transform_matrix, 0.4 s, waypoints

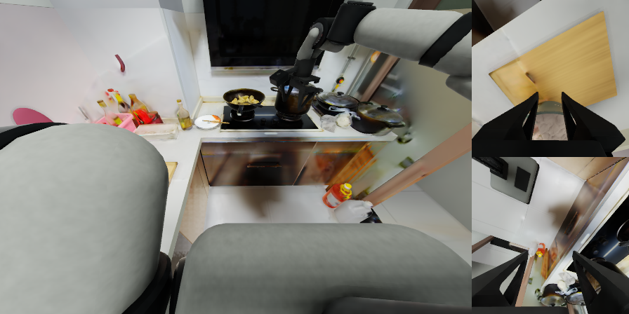R 550 -148 353, 0 1 -100, 91 41 0, 78. L 396 487 121, -6 -12 -99, -91 42 0, 40. Base. Camera 64 61 559, 70 0 -71, 0 -100 0
right matrix: -0.410 0.912 0.003 0.550 0.912 0.410 0.005 -0.148 0.004 0.005 -1.000 0.353; gripper: 0.078
left matrix: -0.415 -0.908 -0.055 0.396 -0.900 0.419 -0.121 0.487 0.133 -0.001 -0.991 0.121; gripper: 0.040
base: 0.000 0.000 0.000

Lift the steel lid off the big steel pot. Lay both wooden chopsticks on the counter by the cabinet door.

right gripper: 0.077
left matrix: -0.416 -0.908 -0.054 0.396 -0.900 0.419 -0.122 0.487 0.133 -0.002 -0.991 0.121; gripper: 0.039
base: 0.017 -0.008 0.000
